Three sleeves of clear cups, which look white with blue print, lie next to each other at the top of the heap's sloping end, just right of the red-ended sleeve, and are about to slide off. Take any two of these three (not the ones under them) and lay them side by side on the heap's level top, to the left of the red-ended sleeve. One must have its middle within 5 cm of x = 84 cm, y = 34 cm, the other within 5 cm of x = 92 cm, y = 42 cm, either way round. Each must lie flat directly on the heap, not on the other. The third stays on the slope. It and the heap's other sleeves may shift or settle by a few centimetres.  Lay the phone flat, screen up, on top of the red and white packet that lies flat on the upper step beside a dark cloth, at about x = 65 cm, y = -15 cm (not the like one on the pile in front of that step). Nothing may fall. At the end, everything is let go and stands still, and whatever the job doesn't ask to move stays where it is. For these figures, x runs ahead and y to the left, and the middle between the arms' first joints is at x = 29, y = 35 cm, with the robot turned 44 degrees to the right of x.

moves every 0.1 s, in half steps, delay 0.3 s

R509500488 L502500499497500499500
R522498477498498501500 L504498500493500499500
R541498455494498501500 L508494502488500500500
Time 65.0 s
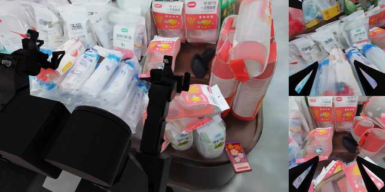C550 R507645396532535588594500466100e480671288 L390611418533531589584533458099e334661354

R559496436493500499500 L514486504488502500500
R558492434495500498500 L517488502490504499500e436432574
R556494435494500497500 L516492500487504500500e354344612
R555494438494498497500 L507498501486504517500
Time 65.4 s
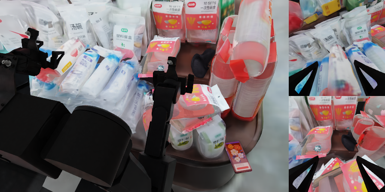C550 R510645391528538588595502469100e484670284 L390611418531537588585530457099e332657359

R558494434495498498500 L512492500488506516500
R545496453 L517498493490508510500
R545498453494502497500 L514502492489506508500
R546498450493498499500 L512504493482504505500e496394548
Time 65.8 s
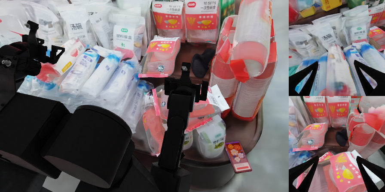C550 R519644380525541588596501472100e492666273 L391610420531547583587522456099e313630378

R563498436490500499500 L507488501488502507500
R549500455493502499500 L504492500494502506500
R549506457492502498500 L508498498489502506500
R554510452492498502500 L506504499481500506500e508432523
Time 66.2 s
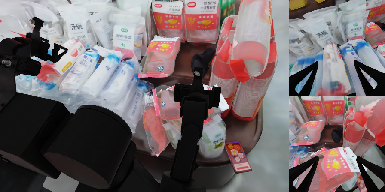C550 R527643371522544587597501475100e498661263 L394610419532557576585518451099e310607391

R573510437488502500500 L507484508489500506500
R556508456491504500500 L502492508493498504500
R551510461491502500500 L504504507487498505500e508458511
R554510457492498502500 L509500504483498507500e513448516
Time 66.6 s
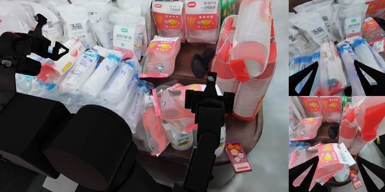C550 R535643362520548585597500477100e503655254 L397610417532565569584515447099e312594396

R576512443488502500500 L510488510488498507500
R557510458491504500500 L508498507489500504500
R554512461490504503500 L514498508490498503500
R557512458490500503500 L516500505485498506500e523456517
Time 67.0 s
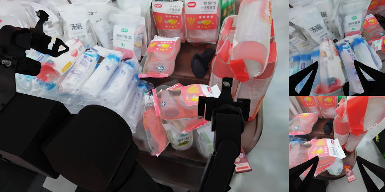C550 R543644354518552583598500479100e507648247 L397609417529573562584512447099e314586398

R578516446487502500500 L522492506485500506500
R558512459492504502500 L515494506491500505500
R553522464490504503500 L513498507490498503500
R553532464489500504500 L516500505485498506500e526460513
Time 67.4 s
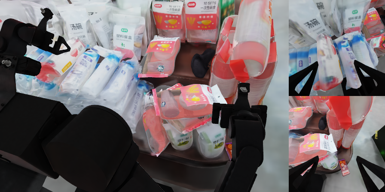C550 R554647346516558580598499481100e511641242 L399610418525581552584509446099e316579400

R571538454484504504500 L522496506486498508500e531456515
R554524466490504503500 L516492509494498506500
R543536474490504503500 L515500506489498504500
R539552476488502502500 L513508502481496508500
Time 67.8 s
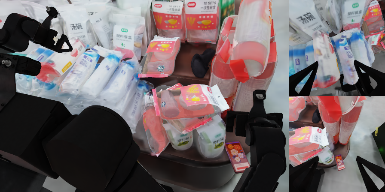C550 R562651341515563576598499481100e514636240 L401610417522587545584506447099e319575401

R545568473483502502500 L521500505483496507500e532462512
R532548483489502504500 L517494507493498504500e524462507
R525550491489504504500 L513498507493496504500
R522558499489502501500 L512510498483494507500
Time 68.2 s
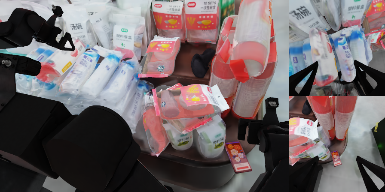C550 R570661335514570570598499481100e518633240 L404612416517593533585503448099e324571403

R522572502489502504500 L520510498481496508500
R518548499490502503500 L517506502489498506500e526468506
R514548504492502502500 L513506502491494505495e525464504
R514556508491502500500 L511506499490492508495
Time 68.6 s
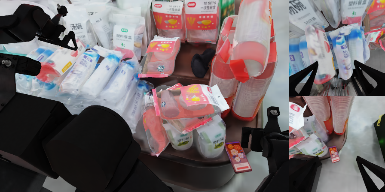C550 R573671334514575565598500480100e520633241 L405612416514595527586501450099e327567405

R510572510489502504500 L519516492484492509500
R506552506493502504500 L515514494489496506500
R506546506493502504500 L511516496493496504494
R506548506495502503500 L507520492490492503494e520480503
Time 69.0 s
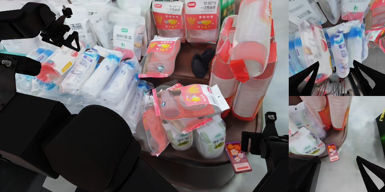C550 R575683334514579560598499479100e521634245 L407614415510598519589500454094e332563406

R502550508496502505500 L509524488489494506500e525478504
R500544504495504503500 L508504502500496504500
R498536505495502503500 L510502501498496501500
R498528508 L509506500
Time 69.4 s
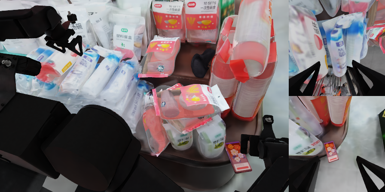C550 R577692335513582555598498479100e523636250 L408619412505599510591500458088e336562408

R501524506 L510508497498498501500e516482500
R498522505499502503500 L509510495e516480500
R497522506 L505496504502498504500
R498522508499502503500 L505498502
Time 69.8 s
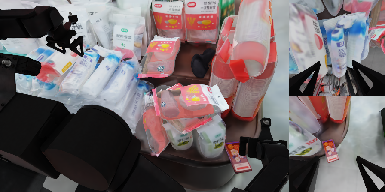C550 R577697335513584553598498478100e524637252 L409620412505599509592499460088e338561408

R498522505497502504500 L506504499499498503500
R498516505 L506504499
R498510505 L504504500
R498506505 L503504501
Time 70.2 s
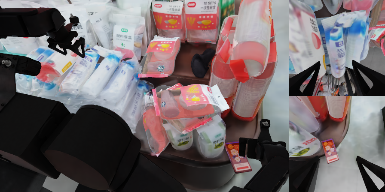C550 R577700335513585552598499478100e524638254 L410620412504600509592500462088e339559408

R496506505
R496506505 L502504499
R497504504
hold
hold
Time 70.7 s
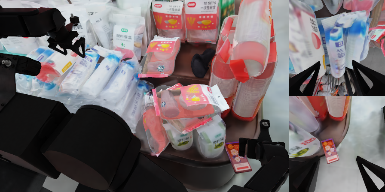C550 R577701336512585551597500477100e524638255 L410620412504600509593500462088e340559408

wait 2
R495512503497496499500 L499512498500496500500
R490526503497490499500 L497522495500494500500
R481548506496482502500 L498542488497494499500
R479566503490480503500 L498552488499494498500
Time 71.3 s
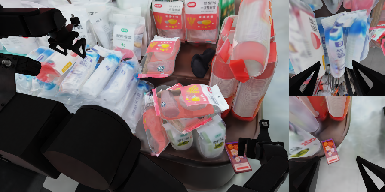C550 R577702336512585551598499478100e524638256 L410621412503600509593501463088e341560409

R485560501490484503500 L500546487
R486556503492482502492 L502540487
R483562502491478500492 L504536495
R484558500491482500500 L503534494
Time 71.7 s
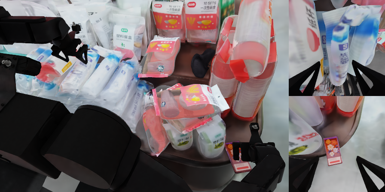C550 R572712338505587549600499491100e526639261 L409630411501600507595501469088e341567410

R489544497492490502500 L503530494
R487536498494490501500 L504524500
R492522502496494502500 L504512498501500497492
R496508500 L504502498501500497492
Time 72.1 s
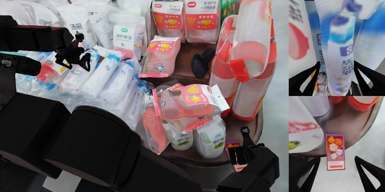C550 R569723339498589545600499506091e529639268 L408639410501600507595501469088e342574411

L505492502503500496485
L505494502503500496485
L505494502503502496485
L504494500503502496485
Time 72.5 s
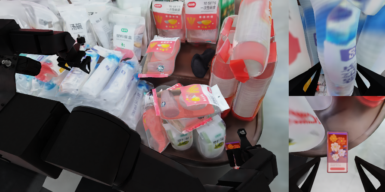C550 R567727339496590543600500510091e530639272 L408642410501600507595501469074e342577412

L504494503502500499485
L503496501502500499485
L503498501502500499492
L502498499500502500492
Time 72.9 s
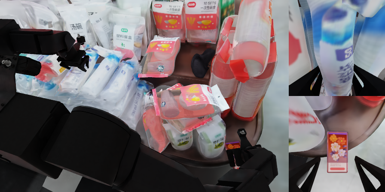C550 R567727339496590543600500510091e530639272 L409641410502600507595501469063e342577412

L501500497500502500492
hold
L499486498
L499472498
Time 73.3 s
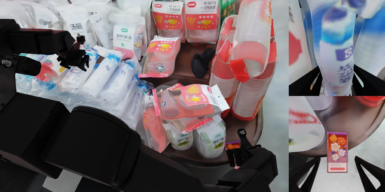C550 R567727339496590543600500510091e530639272 L409641410502600508595500469063e342577412

L500444500
L499424503
L502430504
L499432503
L496432497
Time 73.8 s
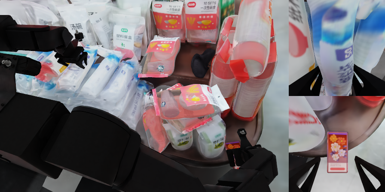C550 R567727339496590543600500509091e530639272 L409634409502600507595500468063e341572411

L499424503
L499450503
L487464505
L479468503
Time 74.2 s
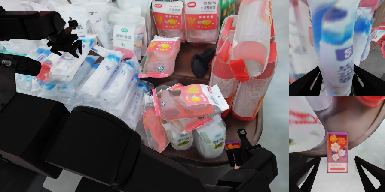C550 R567727339496590543600500509091e530639272 L409620409503600508595500468063e341561409

L476462511
L474468512
L474478507
L479482507
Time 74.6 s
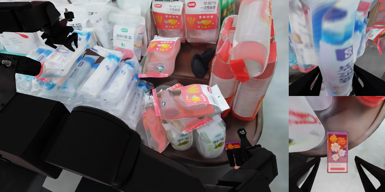C550 R567727339496590543600500509091e530639272 L409612409503600509594500466063e339553406

L480486509
L477490508e476478481
L474492507e475478479
L475486513
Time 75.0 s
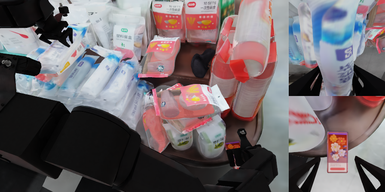C550 R567727339496590543600500509091e530639272 L406608409503600509594500466063e336549403

L481492511
L484496509
L488496507
L489496506
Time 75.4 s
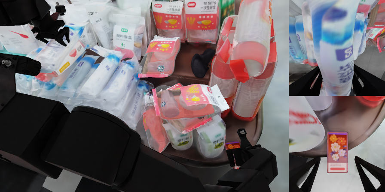C550 R567727339496590543600500509091e530639272 L403607409503600509594501466063e333547401

L489496506
L489496506
L494498506
L497498504
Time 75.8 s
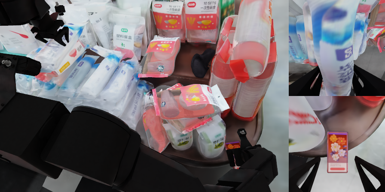C550 R567727339496590543600500509091e530639272 L403607410503600509594501466063e333546401

hold
hold
hold
hold
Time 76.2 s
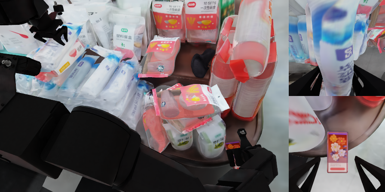C550 R567727339496590543600500509091e530639272 L402606410503600509594501467062e332546400

hold
R501514502 L488500507
R502526504 L475500513
R500534500 L453500526
R492532507 L440500535
R489528506 L442500532
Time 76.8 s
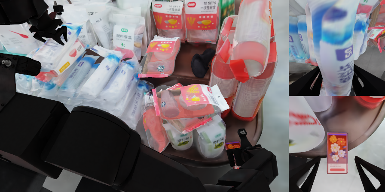C550 R568728339496590544600499510091e530639273 L400607411502600507594500467062e329546398

R492522507 L442500532
R496518505 L441500534
R497518506 L432498539e451492456
R495518507 L432500539e454494457
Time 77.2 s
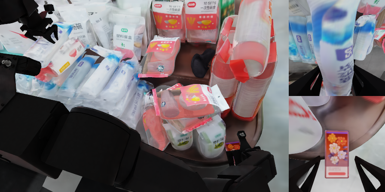C550 R568732339496590544600500509091e531640277 L390607416503600508594500467062e319546393

R492518507 L433500536
R492516507 L432506537
R493514504 L432516535
R494510506 L438522536502498499490
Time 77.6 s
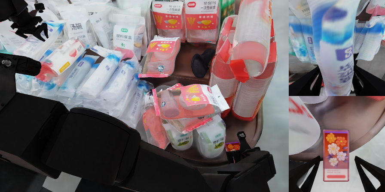C550 R568734340496590544600500509091e531640280 L377606423503600508594500466062e310546385

R494510506 L441528534
R492510507 L453548526
R492510507 L467568515
R493508508 L475580504496500505490
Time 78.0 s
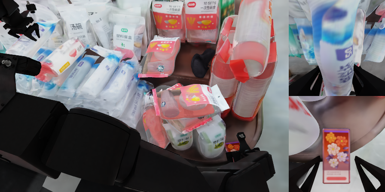C550 R568735340496590543600500509091e531640281 L364610430504600509594500465062e302551380

R494506506 L483580502
R492506507 L488578502e497544515
R494506506 L494564497e496542514
R494504506500500500492 L500546496
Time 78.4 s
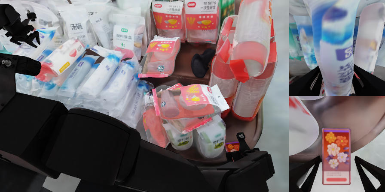C550 R568736340496590543600500509091e531640282 L359621433504600509594500467062e300555380

R497502504500500500492 L505522504
R499500503502500499485 L505512504502500499519
R499500503500500500485 L504510498500500500519
R498500501500500500485 L505502502500502500513
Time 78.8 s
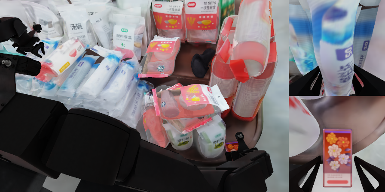C550 R567737340496590543600500509083e531640283 L357632433503600508594500467062e300561382

R500500500500500500488 L504502500
R500500500500500500490 L503504501
R500500500500500500492 L504504500
R498500501500500500492 L504504498
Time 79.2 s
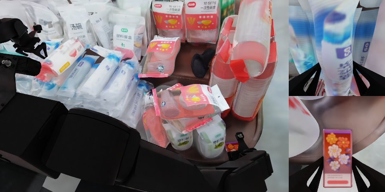C550 R567737340496590543600500509067e531640283 L357633433503600508595500467079e300562382

L504488498
L503470501
R498494496 L506444503
R499484494 L508420507506502499500
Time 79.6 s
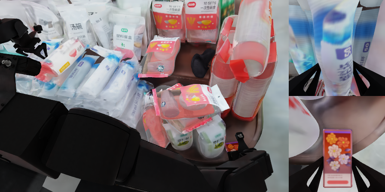C550 R567737340496590543600500509067e531640283 L357633432503600507595500467079e300562382

R503478496 L511418508508502498500
R509468491 L532438496506502499500
R511456494 L554452486
R518448490 L572458477503510501500
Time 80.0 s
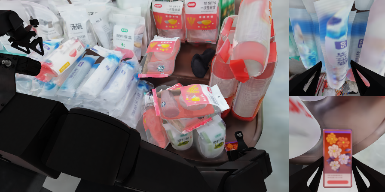C550 R566736341496591542600501509067e530641281 L357624432502600506595500467079e300559381

R525452491504500495490 L581470474503512501500
R523458492504500495490 L578484471502508499500
R521462493 L582494467501510502500
R520472491 L556500474501510502500e542468523
